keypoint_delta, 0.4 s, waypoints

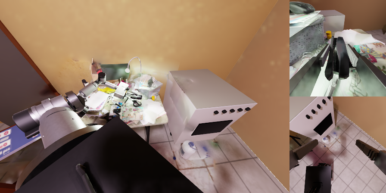R 625 346 77, 33 87 38, 75 1 -66, 92. L -78 543 621, 91 41 -11, -12 0 -99, 37. Base. Head 42 42. Camera 620, 0 66 75, 100 0 0

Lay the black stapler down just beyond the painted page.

R500500500 L496500496500500505499500494 B500500501
